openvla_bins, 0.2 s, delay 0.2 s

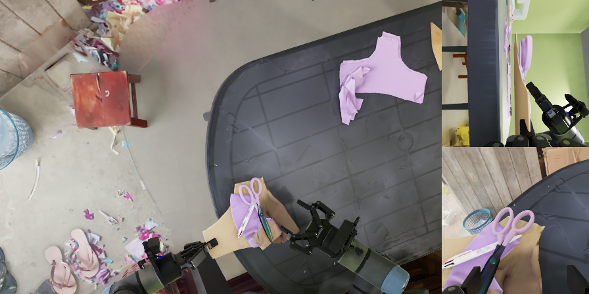R 190 187 957, -80 -49 35, 59 -73 34, 88. L -22 272 967, 88 -46 13, 19 8 -98, 2. Camera 956, 22 7 -97

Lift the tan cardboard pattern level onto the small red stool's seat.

128 128 128 128 128 128 255 100 95 120 132 129 101 0
